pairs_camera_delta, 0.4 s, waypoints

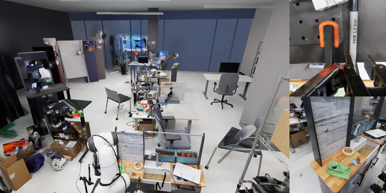R -363 834 1499, 8 92 39, -98 2 18, 25. Camera 1710, 0 -92 -40

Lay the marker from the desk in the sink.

position x=+4 y=+11 z=+5 rotation rx=+0.0 ry=-0.1 rz=-1.2 grip=+1
